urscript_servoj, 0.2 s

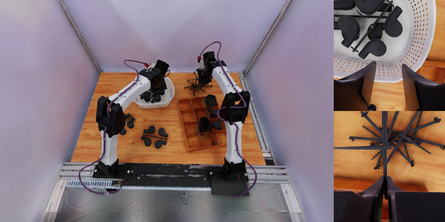R joints 10 136 128 -52 -5 -1, 540 -194 105, 47 17 -87, 23 -97 -7, 5. L joints -31 120 110 -47 -21 -44, 457 72 154, 61 5 -79, 27 -95 16, 39. Camera -110 -2 853, 51 3 -86, 2 -100 -2
servoj([0.1791, 2.3758, 2.2424, -0.9149, -0.0845, -0.0105]) # right
rq_move(240) # right
servoj([-0.5458, 2.0925, 1.9183, -0.8188, -0.3682, -0.7681]) # left
rq_move(142) # left

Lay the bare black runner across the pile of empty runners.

servoj([0.1673, 2.4222, 2.1948, -0.8287, -0.0462, -0.0369]) # right
rq_move(255) # right
servoj([-0.5296, 2.1849, 2.0762, -0.9495, -0.4384, -0.7356]) # left
rq_move(140) # left
